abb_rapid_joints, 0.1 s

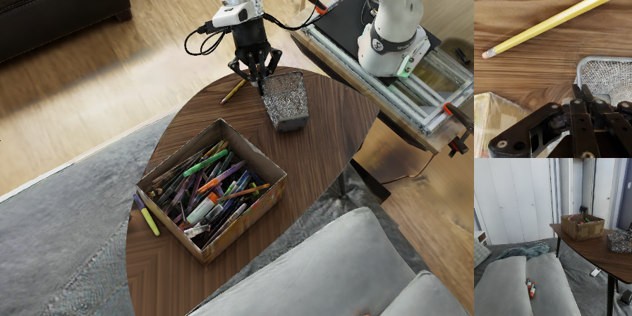R joints 45 -32 -70 -147 19 135 -103, 439 -55 46, 24 62 -74, -93 38 2, 5. Camera 961 436 1075, -31 -34 -89, -75 66 1
MoveAbsJ [45.4,-31.8,-70.3,-147.4,19.1,134.6,-102.5], vmax, fine, tool0;
g_MoveTo 5.2;

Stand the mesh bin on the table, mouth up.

MoveAbsJ [36.6,-31.0,-58.6,-145.0,16.2,128.9,-90.9], vmax, fine, tool0;
g_MoveTo 0.2;
